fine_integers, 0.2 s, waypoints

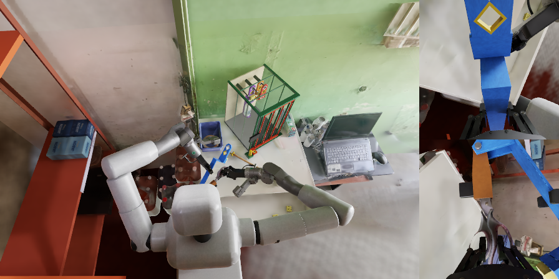R 344 -107 111, 29 82 -49, 32 40 86, 16. L 330 -32 181, -27 -42 -86, -74 -49 47, 30. Camera -133 -25 1241, 52 -1 -85, -5 -100 -1
34403,-10701,11058,6645,25565,15448,1607,33015,-3162,18117,23342,-11819,-768,2990

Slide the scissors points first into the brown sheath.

34548,-10016,12168,5793,25727,14915,0,32996,-3135,18108,23335,-11812,-757,0
